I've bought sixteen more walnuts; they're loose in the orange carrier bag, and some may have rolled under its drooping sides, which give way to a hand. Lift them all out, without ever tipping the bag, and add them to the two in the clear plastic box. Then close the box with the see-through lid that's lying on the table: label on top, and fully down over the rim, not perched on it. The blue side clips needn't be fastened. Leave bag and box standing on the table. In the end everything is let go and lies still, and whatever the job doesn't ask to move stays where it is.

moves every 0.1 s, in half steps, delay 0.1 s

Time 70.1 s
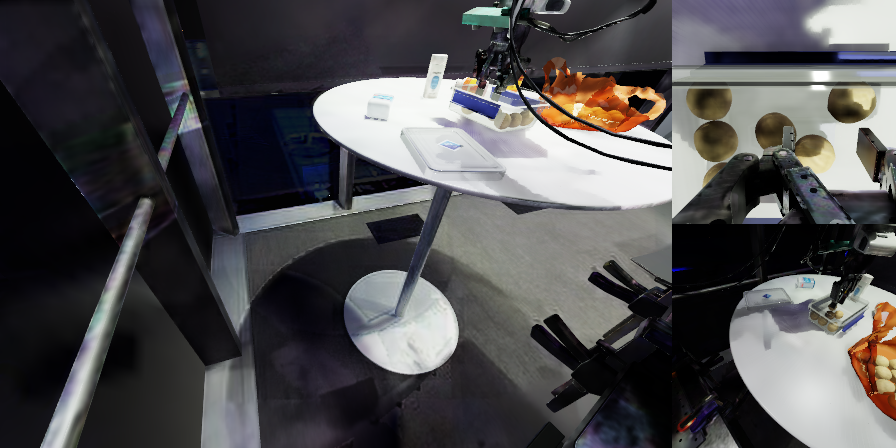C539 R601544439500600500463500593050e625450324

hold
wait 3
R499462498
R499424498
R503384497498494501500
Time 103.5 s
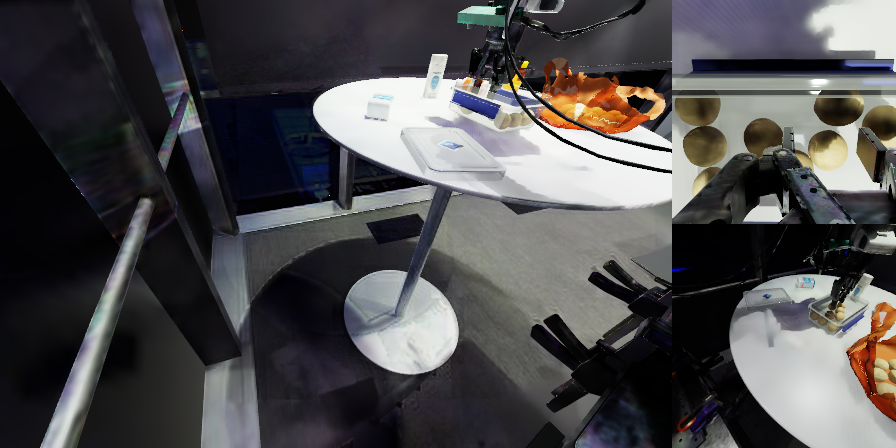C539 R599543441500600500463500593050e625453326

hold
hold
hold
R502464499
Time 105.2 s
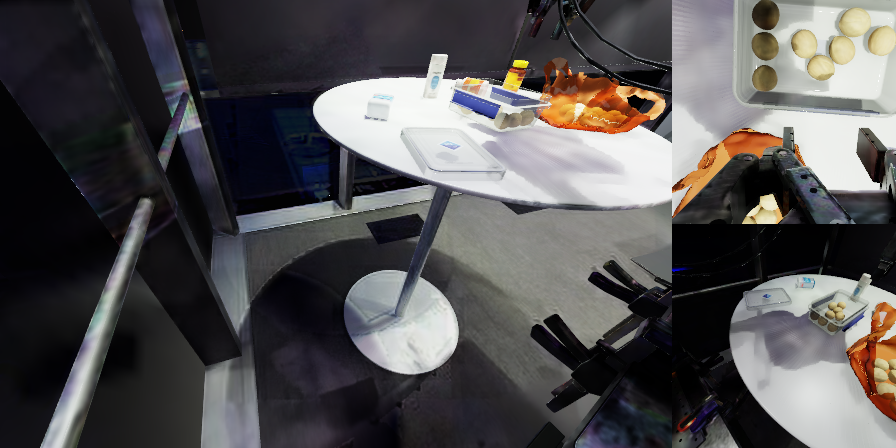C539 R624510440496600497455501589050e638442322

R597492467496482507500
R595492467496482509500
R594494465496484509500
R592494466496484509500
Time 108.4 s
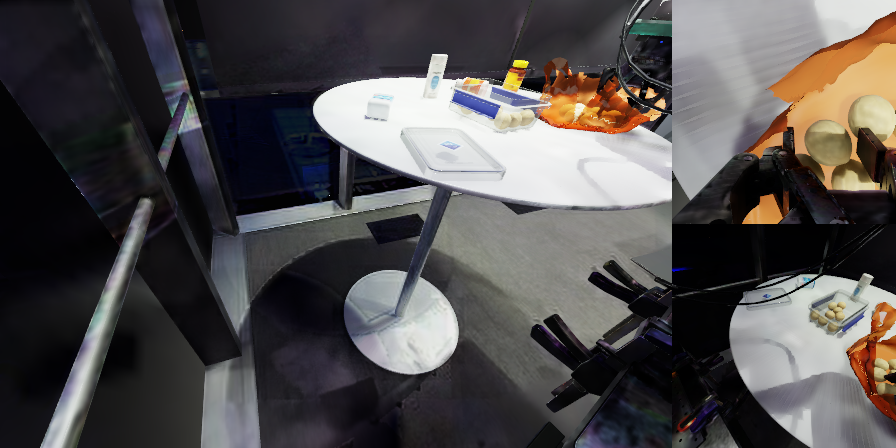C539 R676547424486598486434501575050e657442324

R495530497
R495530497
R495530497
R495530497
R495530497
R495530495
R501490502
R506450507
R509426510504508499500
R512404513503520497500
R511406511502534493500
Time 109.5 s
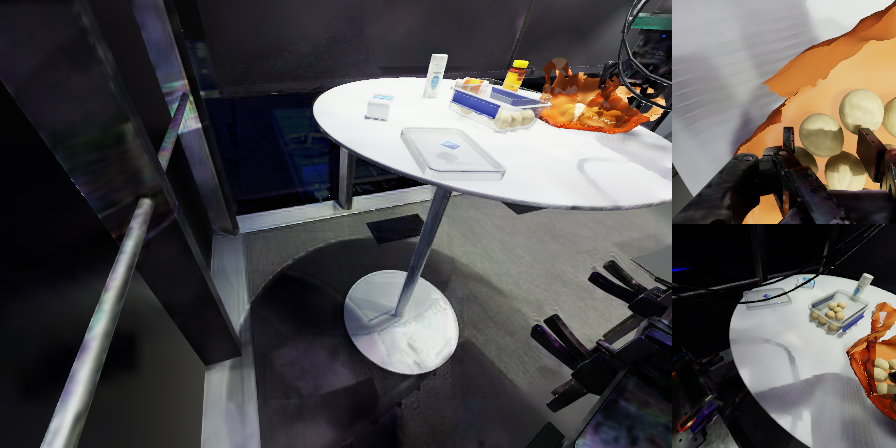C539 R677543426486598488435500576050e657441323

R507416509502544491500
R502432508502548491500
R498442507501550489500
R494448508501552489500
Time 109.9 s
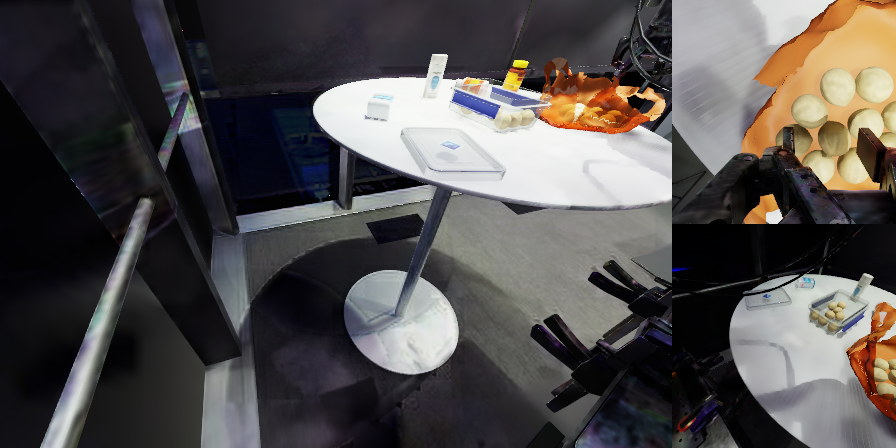C539 R678532428487599492452501588050e656438320

R494450510501554489500
R494450514502554491500
R494450516502554491500
R494450516504552491500
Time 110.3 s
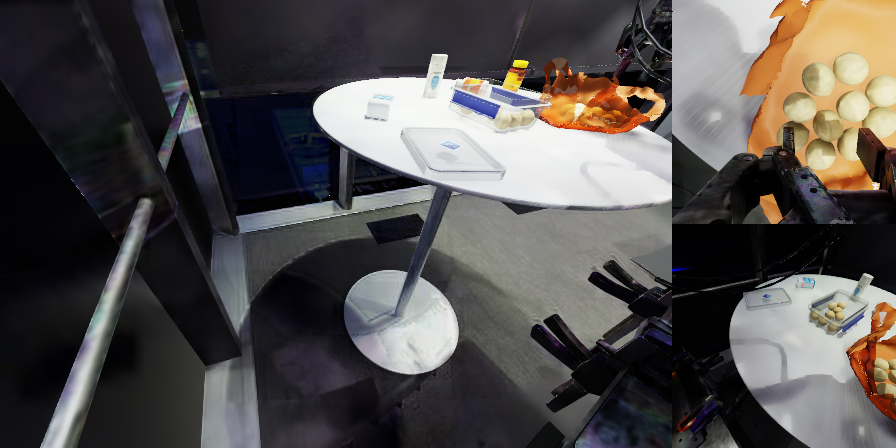C539 R677526430491599495477503597050e654436319

R492450517503552489500
R490450517501552489500
R489448520501554489500
R488444522501552489500
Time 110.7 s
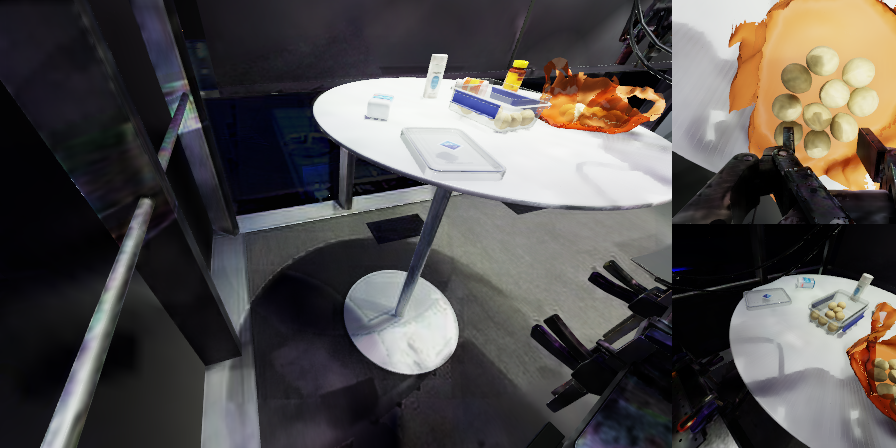C539 R675520433494600498504502600050e652436319

R489440526501552487500
R495456520501536489500
R504474515500522492500
R510490507498510492500
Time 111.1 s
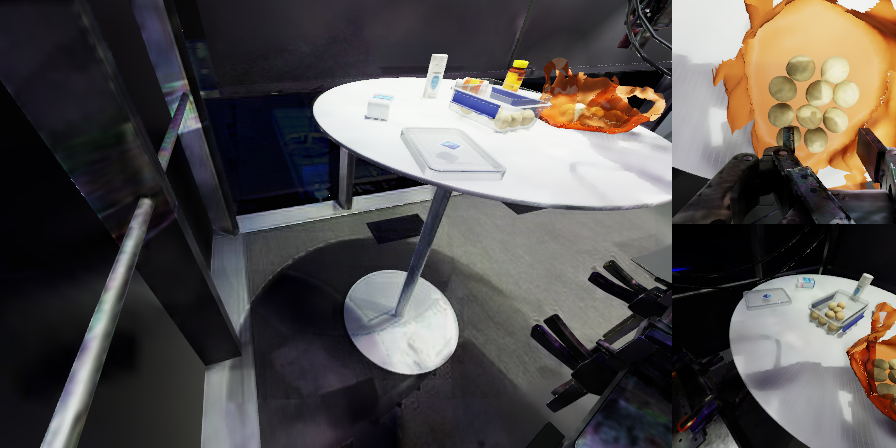C539 R672512436497600501526500597050e649436319

R514498504498506494500
R514500504498502494500
R511498503
R509496502
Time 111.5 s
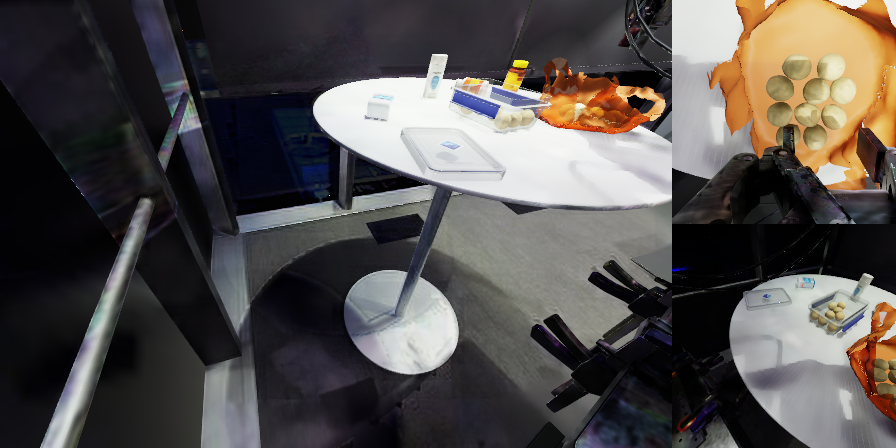C539 R673512437498600500529500596050e649437319

R504496501
hold
hold
hold
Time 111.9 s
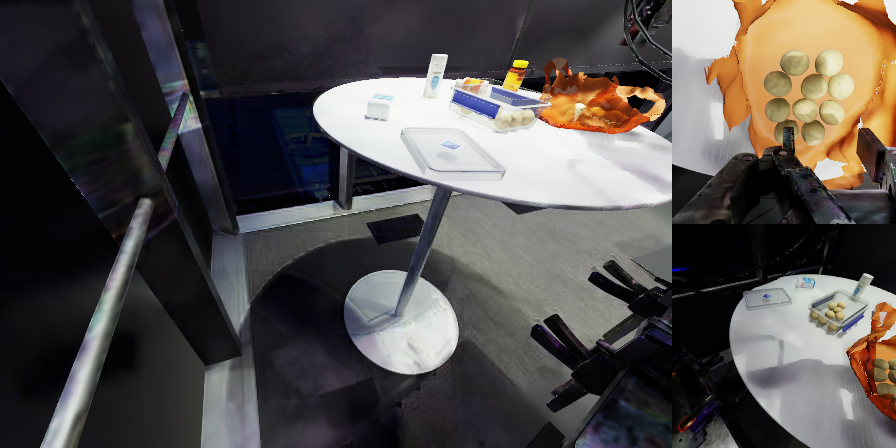C539 R673512437500600500529500596050e649437320

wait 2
R493528490494506502500
R486556481489510505500
R484566480489512505500
R479580479486516508500
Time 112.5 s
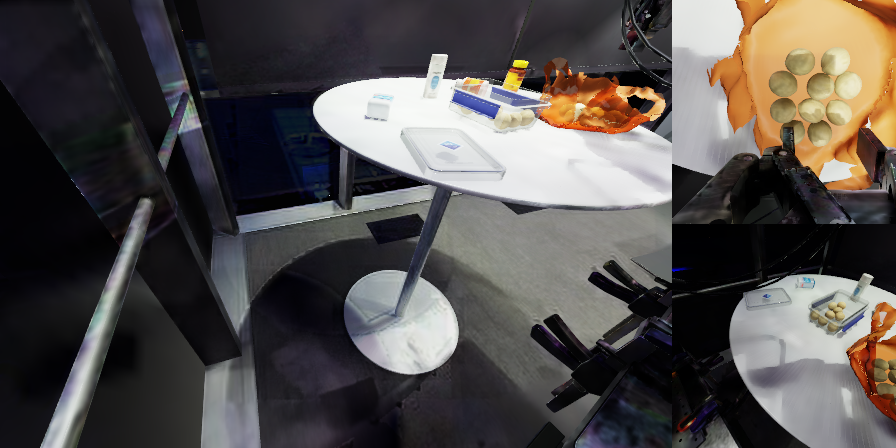C539 R673515436500600497532503595050e648438321

R475588476485520513500
R470586475483520515500
R469590478486518516500
R472590481490516515500
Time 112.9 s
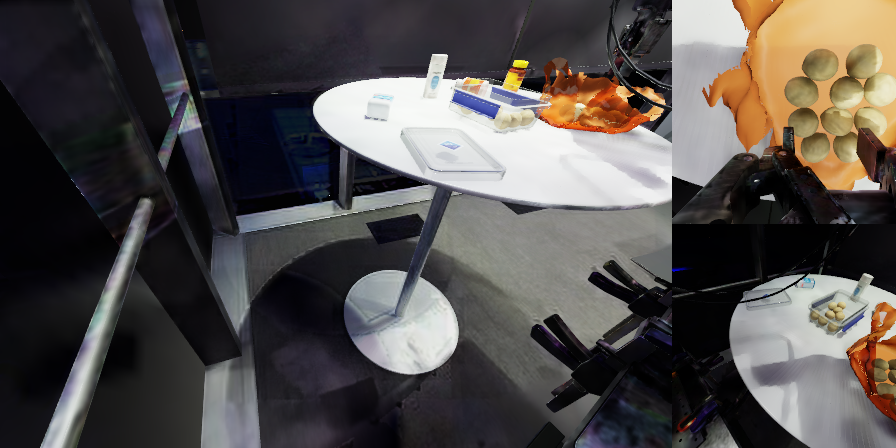C539 R672527432498599488539512591050e648443324

R473584485492514517500
R476562488496512514500
R477552494499508513500
R479544498503506512500
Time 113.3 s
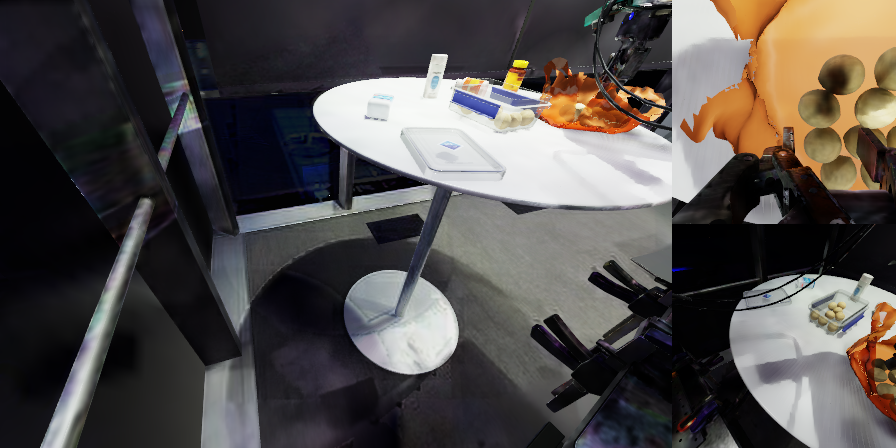C539 R670539429495598481544519588050e647447327

R479542500505506511500
R481540499507506510500
R482536501507504510500
R482530501507504510500
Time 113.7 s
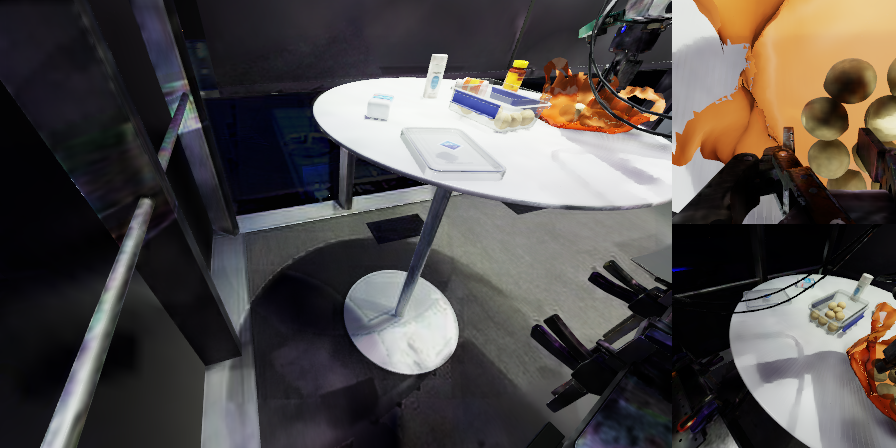C539 R669545428494598480544520587050e647448328

R482526501507504510500
R482524503507504510500
R482524503507502509500
R482524503508502508500
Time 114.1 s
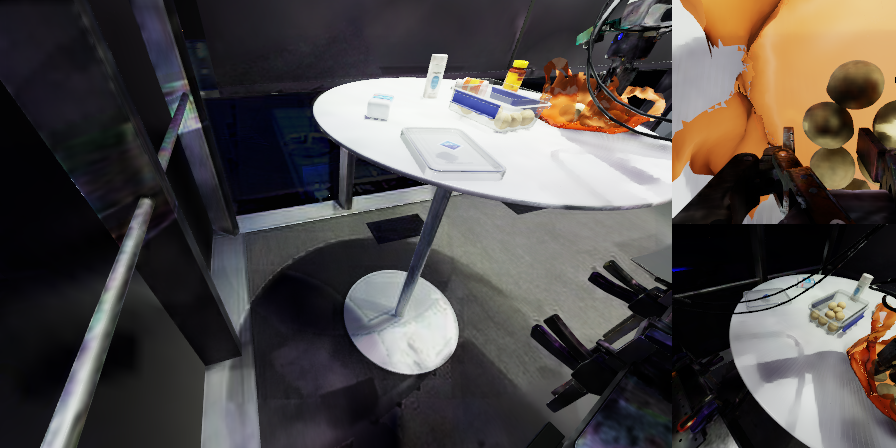C539 R669548427494598480545521587050e647448328

R482520503508502508500
R482514503507502509500
R482510503507502509500
R483506505507502509500
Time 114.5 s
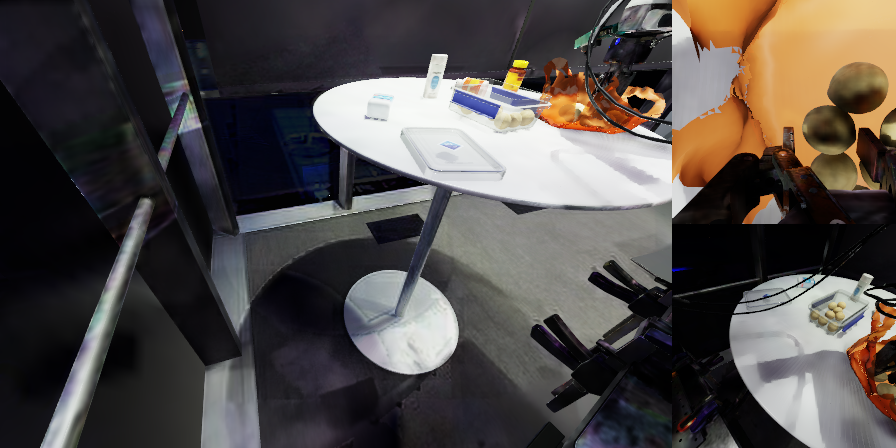C539 R669550427494598481545520587050e647449328

R483506505507502509500
R483506505507502509500
R486504502507502509500
R491502498504500507500
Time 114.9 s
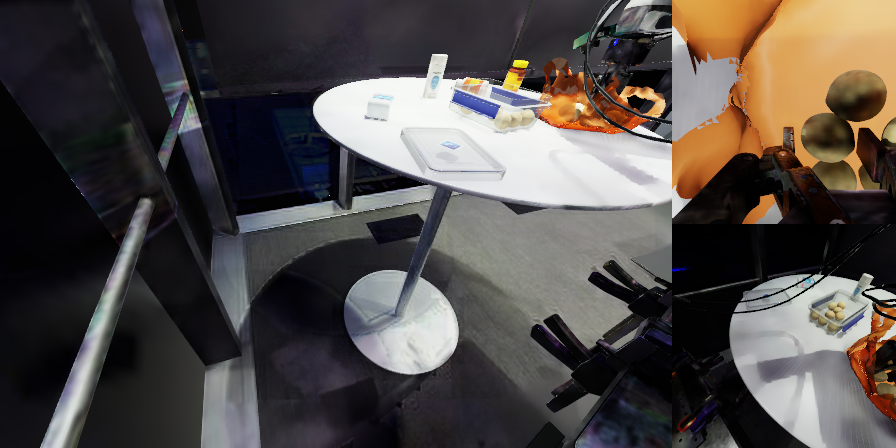C539 R668551428492598482545519587050e647449328

R495496497
R499492496
R499490496
R499492496
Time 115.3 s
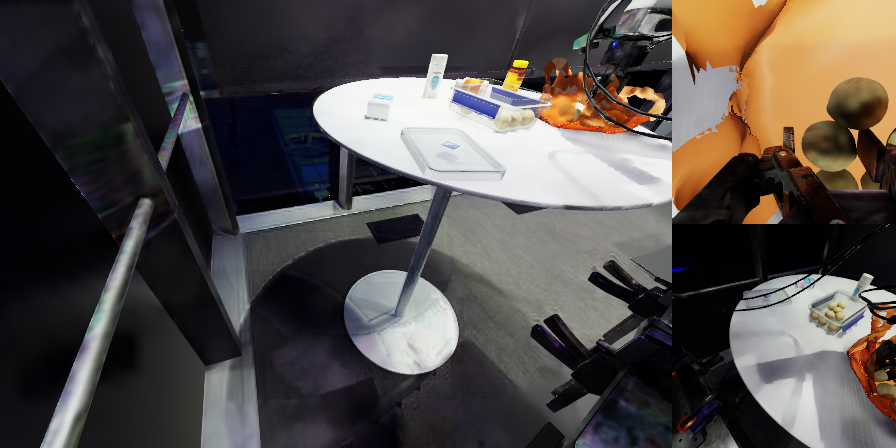C539 R667551428490598483545519587050e647448328

R499498498
hold
hold
R502504501
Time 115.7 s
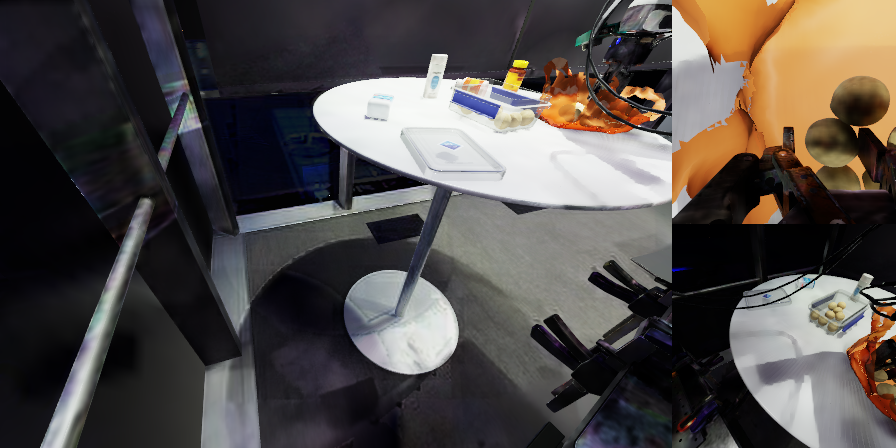C539 R667550428489598484545519587050e647447327

hold
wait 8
R501502502499500498460
R501502502499500498460
R501502502499500498460
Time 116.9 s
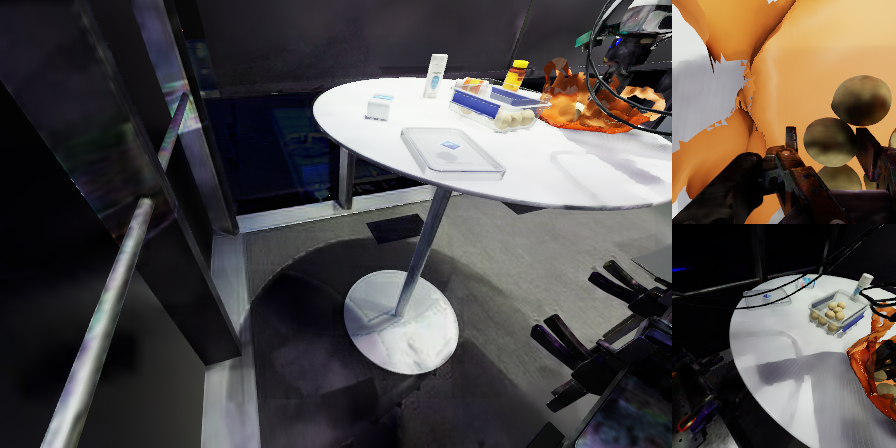C539 R667550428489598484545520587042e648447327

R501500504499500498463
R501500502499500498463
R501500502499500498463
hold
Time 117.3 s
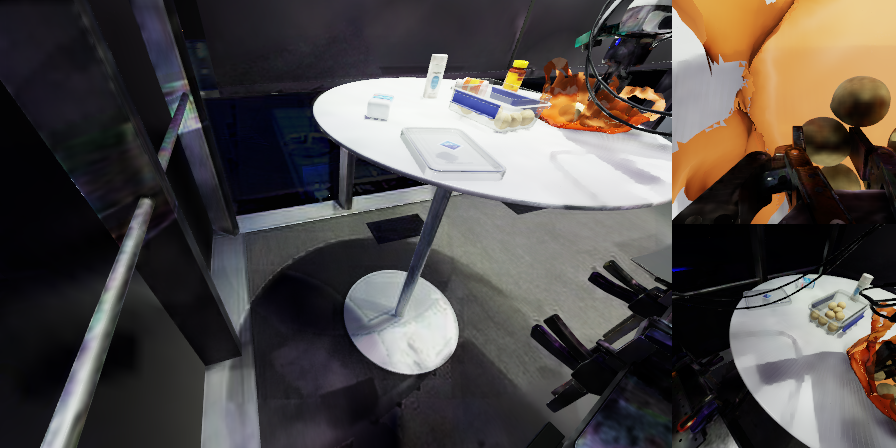C539 R667550428489598484545519587037e648447327

hold
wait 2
R505460505
R510420512
R515376517499494498490
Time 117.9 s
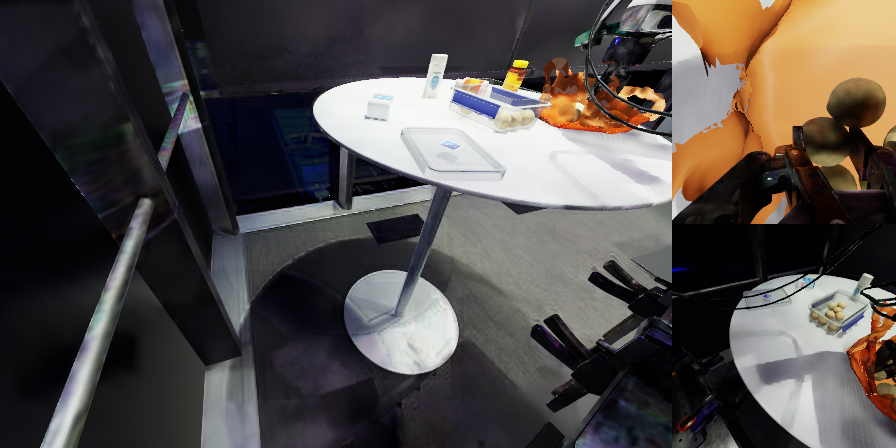C539 R667549429489598484544519588037e648447327

R518346518501488498490
R504334513504480499490
R491330511504472501490
R455350502506464500490
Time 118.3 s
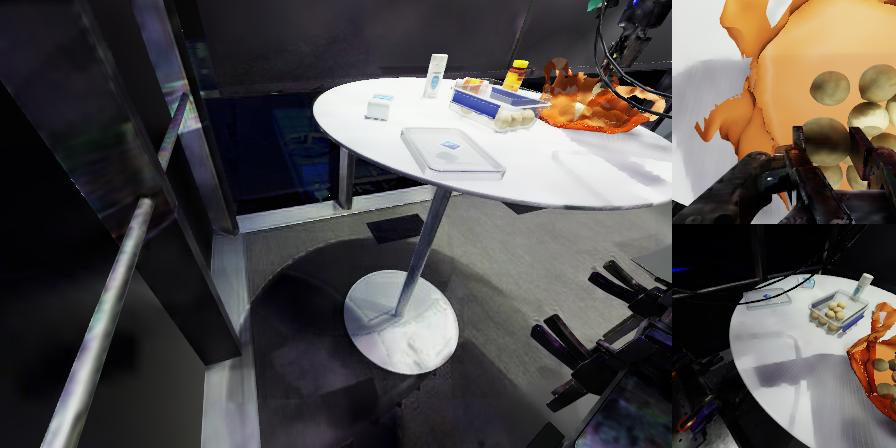C539 R667530433492599486539516590037e648446327

R424370496506458500490
R405414487506458498490
R397446481504462499490
R400470476504464499490
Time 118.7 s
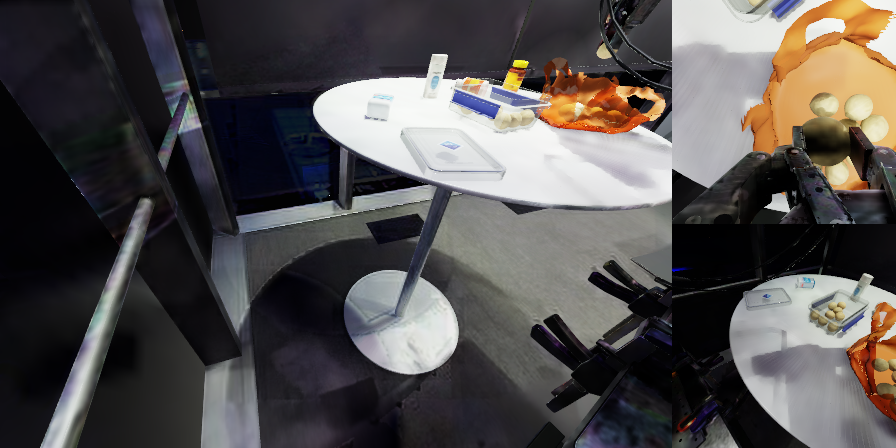C539 R657512436494599489522512597037e646443324

R430484474500474500490
R436490472502474501490
R434490473504472501490
R422490472507470502490
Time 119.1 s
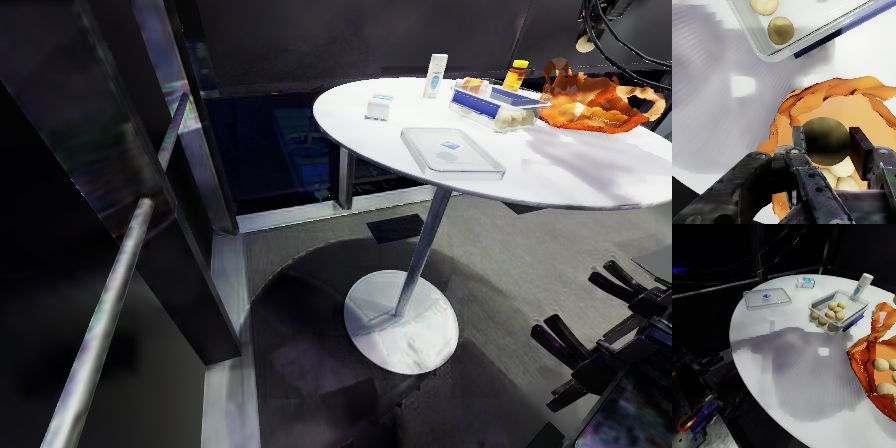C539 R644510435497599490509510599037e641441322

R434490473506476500490
R429490470506474500490
R425490469506472500490
R417490469506470500490
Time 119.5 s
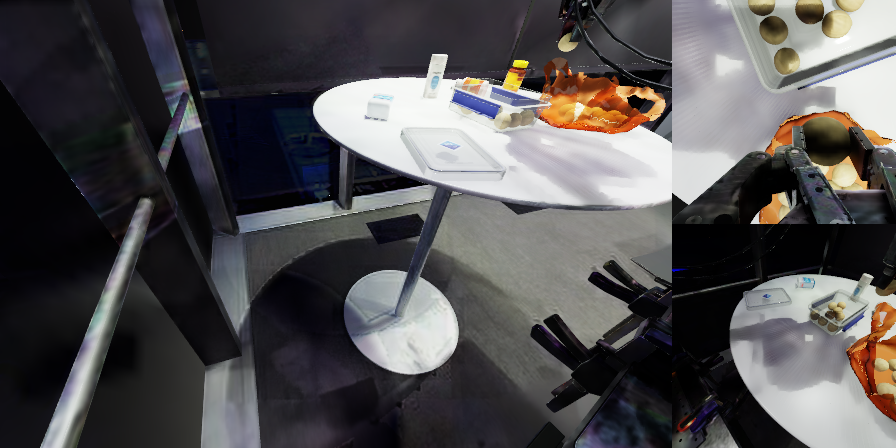C539 R632510434498600492497508600037e638439320

R436490470504476501490
R434498471504476501490
R432504473506474500490
R422510474506472500490
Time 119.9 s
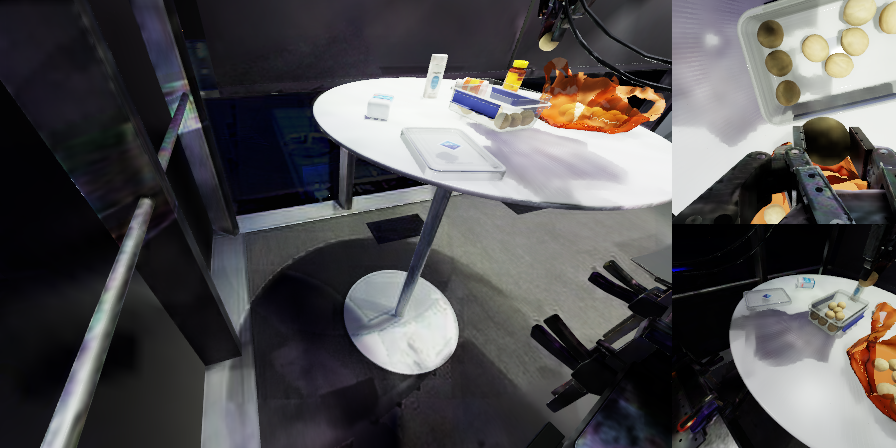C539 R620510433499600494486506599037e634437317

R440506473506476500490
R447524473504478501490
R453540474504478501490
R454556476506476500490
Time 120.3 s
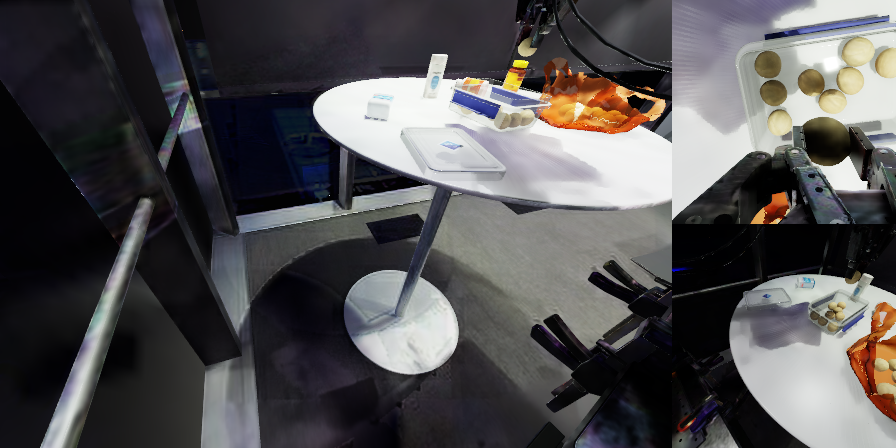C539 R609514432500600497475503597037e631437316

R466544476504480501490
R479554477504484501490
R490564480504486501490
R498576484504486499490
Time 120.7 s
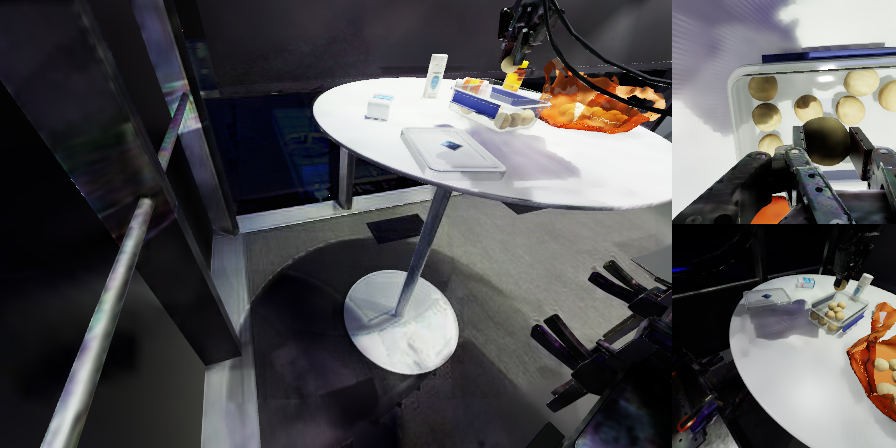C539 R603523431500600499468501595037e628437315

R500566484502488499490
R498560486502492499490
R499550488502494499490
R499542488
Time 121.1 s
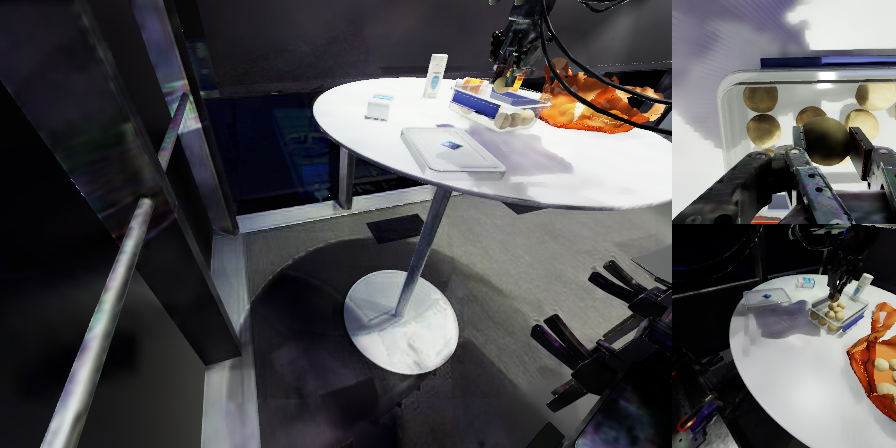C539 R603533430500600499465501594037e628439316

R499536490
R499530490
R497524490
R497520490
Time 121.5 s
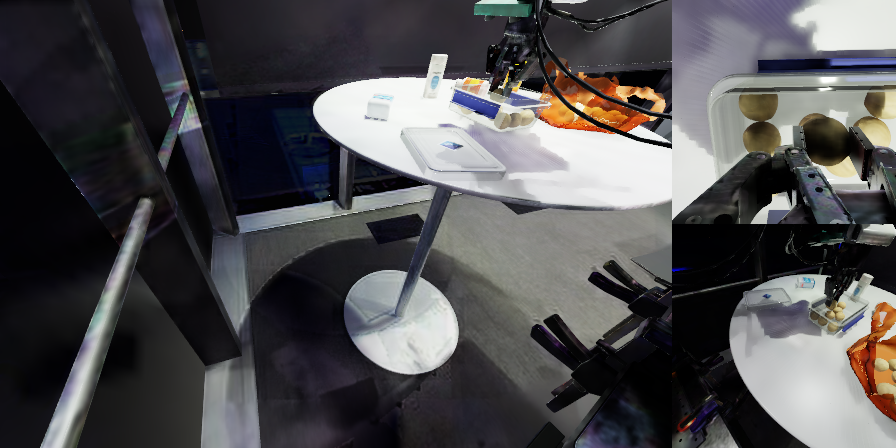C539 R603539430501600499465501594037e627440317

R497518490
R497518490
R495518491
R497518488
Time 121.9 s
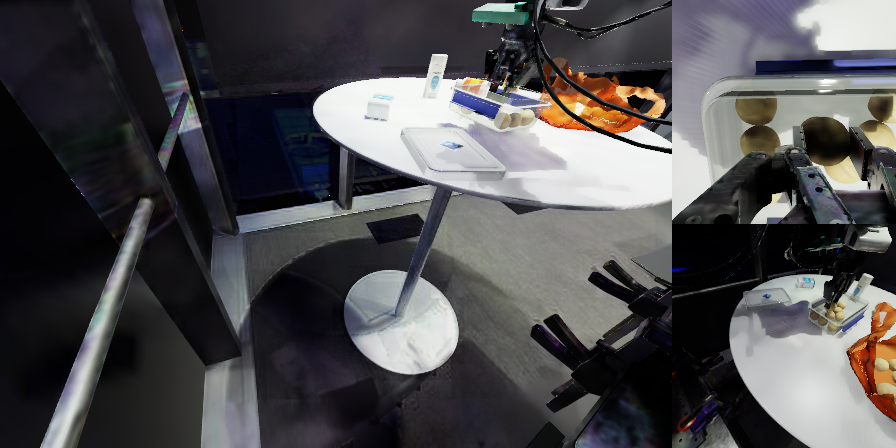C539 R603542430501600500465501594037e627441318

R497518488
R499518488
R499516488
R499516488
R499516488
R501516487
R503516489
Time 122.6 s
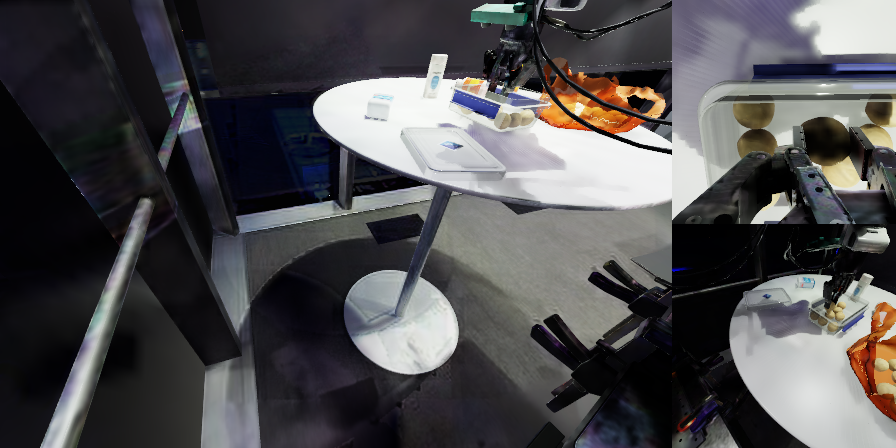C539 R602542430501600500464500593037e627441317

R505516488
R505514488
R505514488499498502520
R505514488499498502520
R505514488499498502520
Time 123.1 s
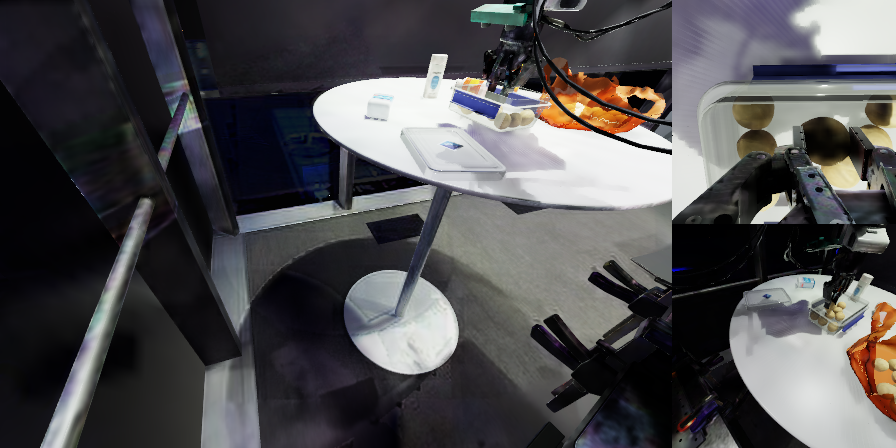C539 R602542430501600500464500593040e627441317

R504510491499498502513
R498498494
R497490497
R496488499
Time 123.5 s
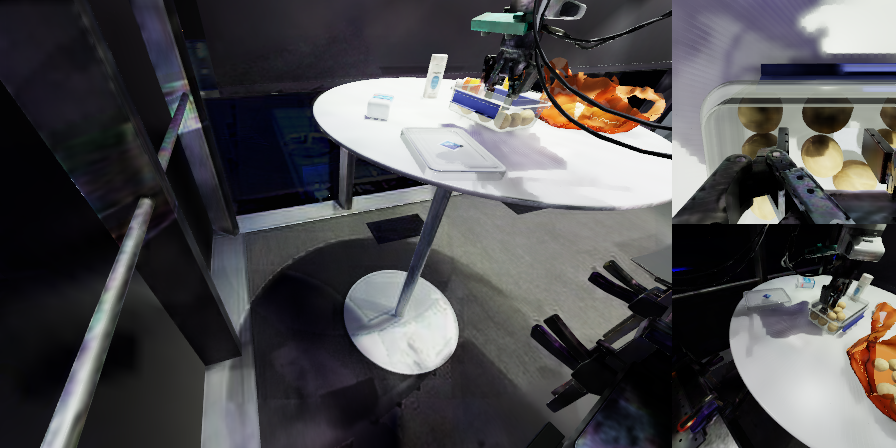C539 R603545429501600499463501593057e627441318

R496488499
R497488497
R497490497
R499494496
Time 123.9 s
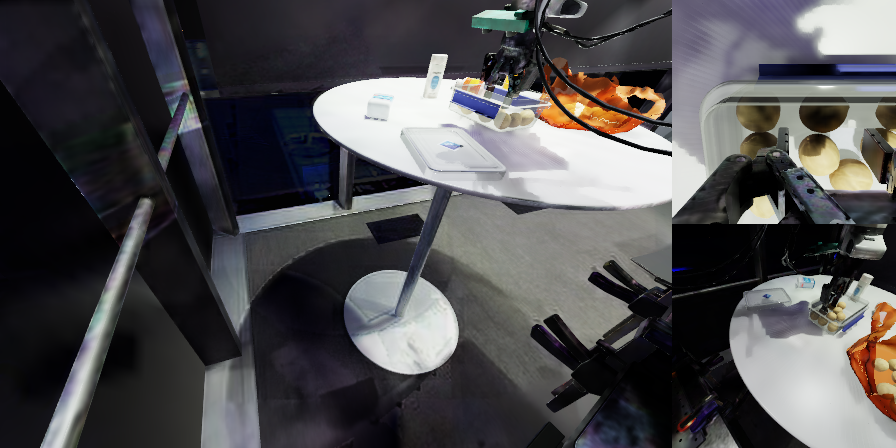C539 R603544429500600500463500593057e627440318

R498500494
R500464494
R500426494
R503384495498496499500
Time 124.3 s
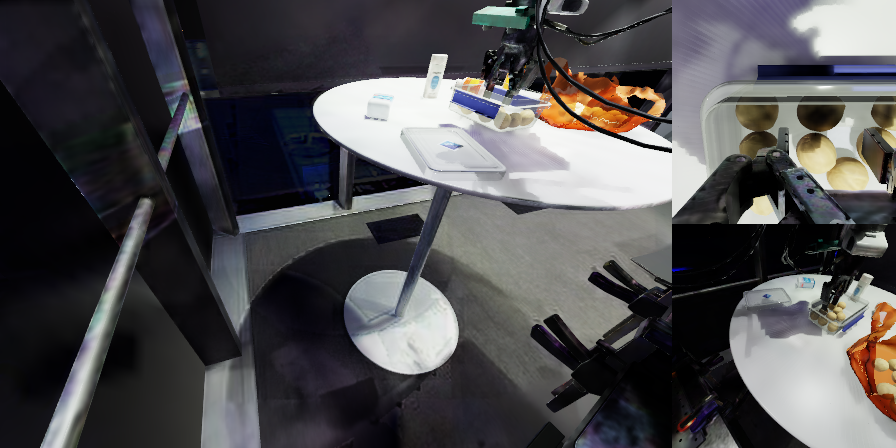C539 R603542429499600500463500593057e628439317

R508354498499492498500
R532350501499486496500
R556356507500482494500
R582396512500480492500
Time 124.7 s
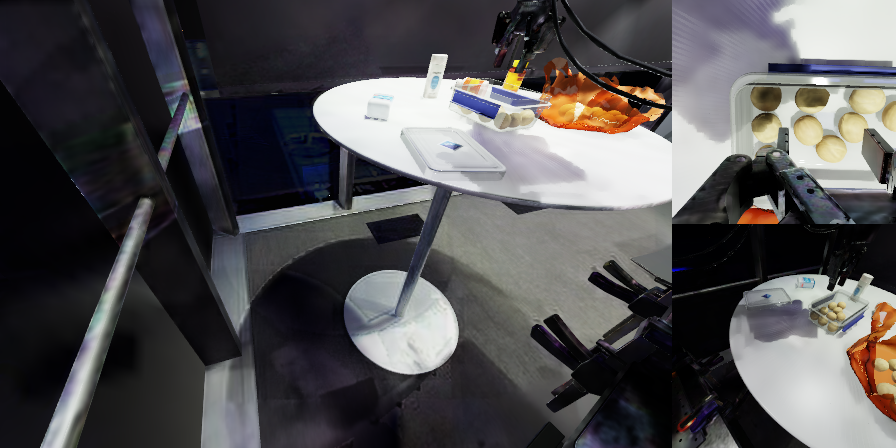C539 R602522428496600500459498591057e630434313

R598430516500480492500
R602458517499482490500
R607480518499480490500
R607490518499480490500
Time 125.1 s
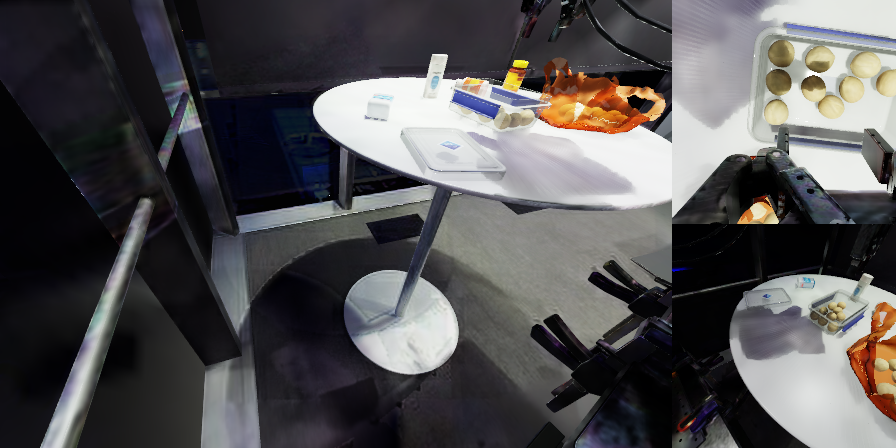C539 R614510429496600501450497587057e636431311

R606496516499480490500
R608498515497480490500
R610498515497480490500
R610498515497480490500
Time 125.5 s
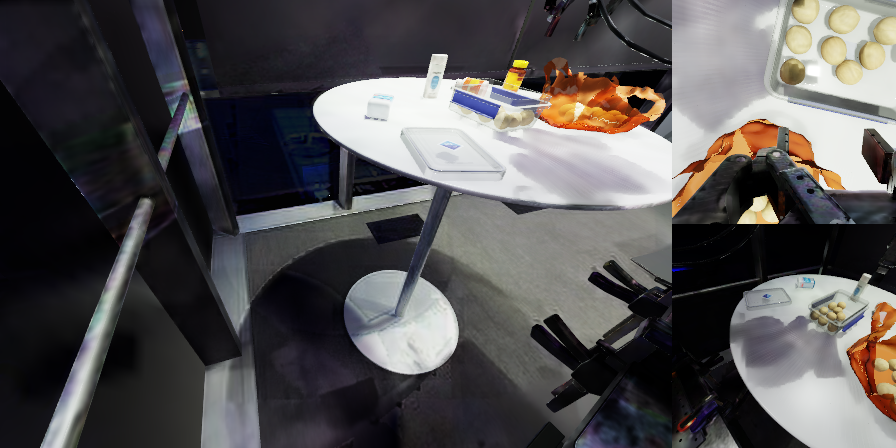C539 R629509432496600501441497581057e640430312

R608504515499480490500
R609510517499480490500
R605516518499480490500
R599536518497480490500
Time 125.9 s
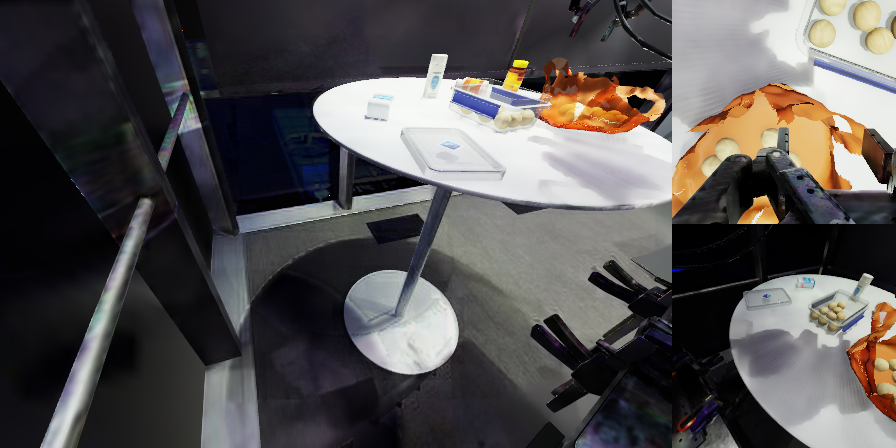C539 R644509433495600501434496575057e644431313

R593556520497482490500
R585570522499482490500
R569586524499484490500
R552596523502484491500
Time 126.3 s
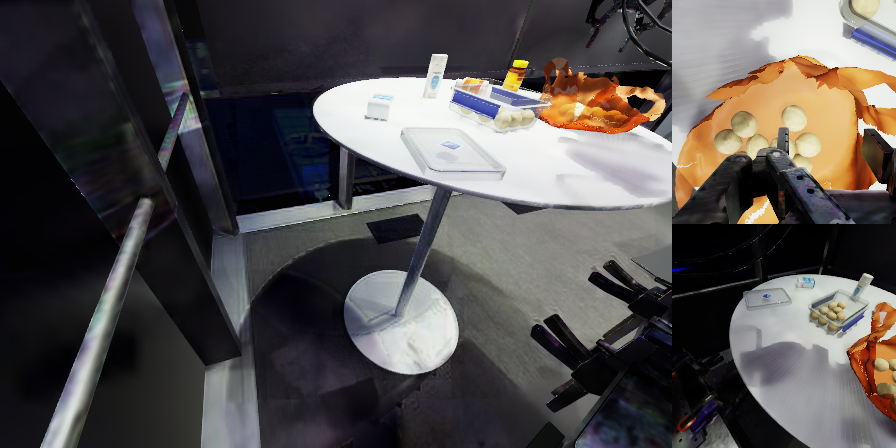C539 R656515433496600499427497568057e648432315

R539602520502484491500
R526606518502488491500
R516606514502490493500
R510600514502494493500
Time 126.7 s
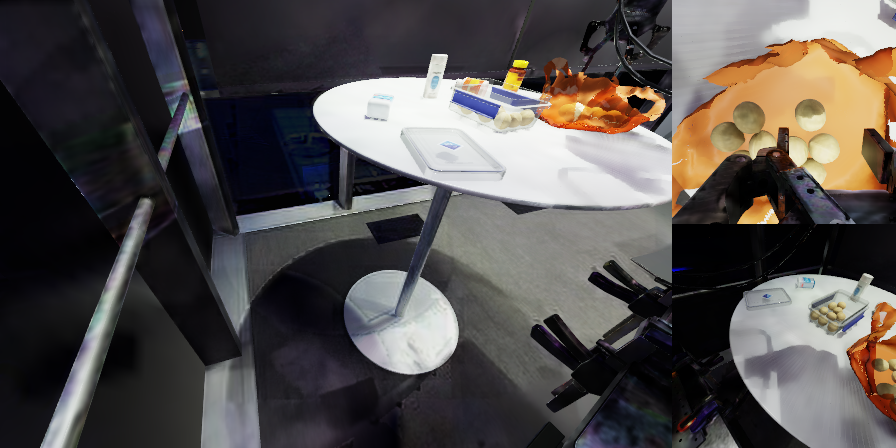C539 R661529434498600499422499563057e649436318

R508576512501496496500
R506566513
R506556515
R506552515
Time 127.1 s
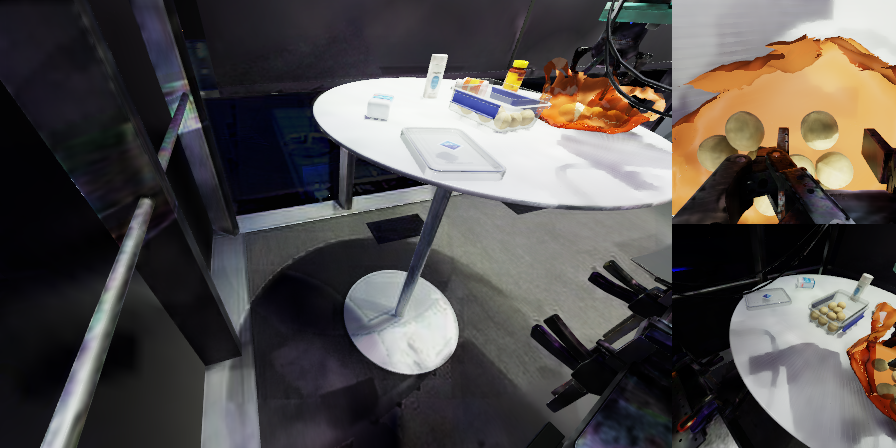C539 R662540434499600498421500561057e648438321

R506548515
R506544515
R504538515
R504534515
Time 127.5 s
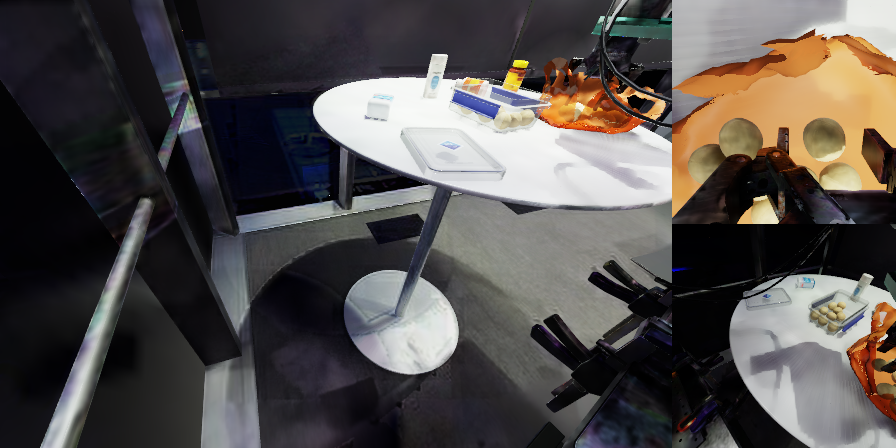C539 R662546434499600498421500561057e648440322

R504532513
R504532513
R504532513
R504526513
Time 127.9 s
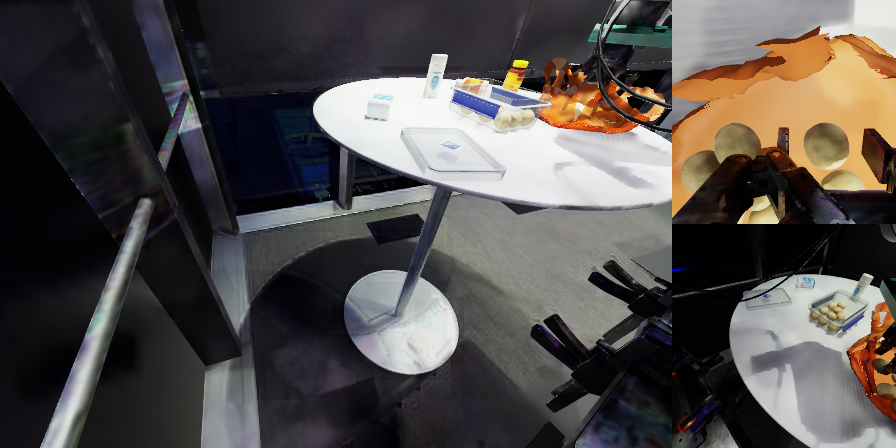C539 R662549434499600498421500561057e648441323

R504520515
R506516515
R506512515
R504512515
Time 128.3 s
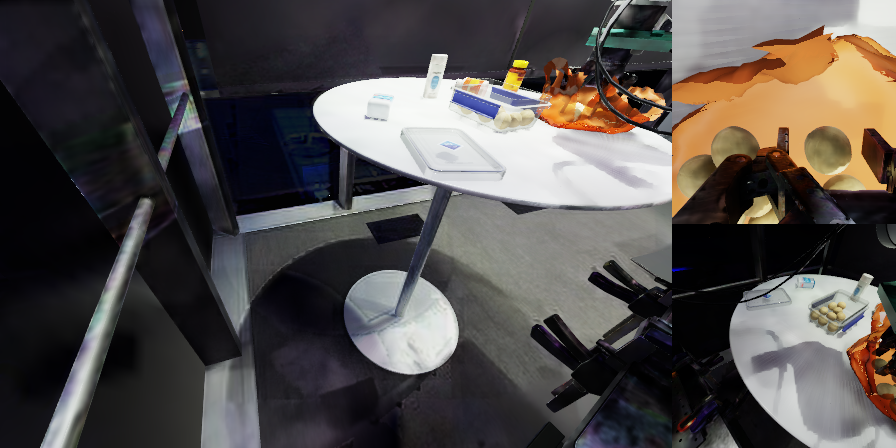C539 R662550434499600498421500561057e648442324

R504512515
R504512513
R503510512
R503504510
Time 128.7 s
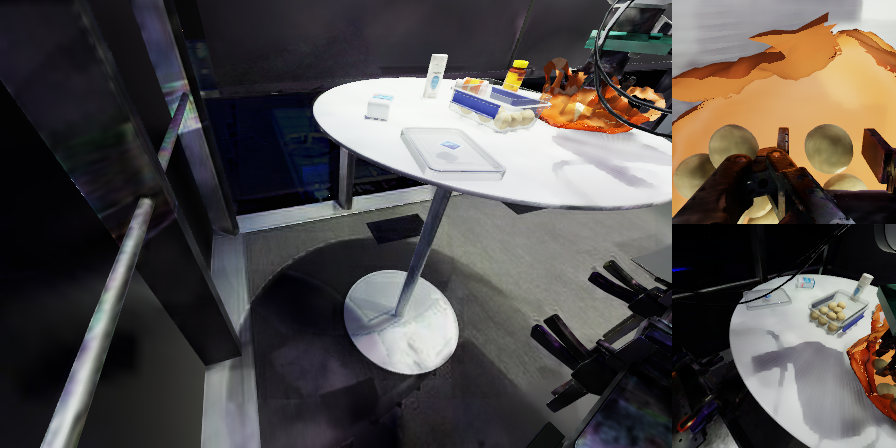C539 R662551435499600499421500561057e648442324

R500500508
R502496506
R501496502
hold
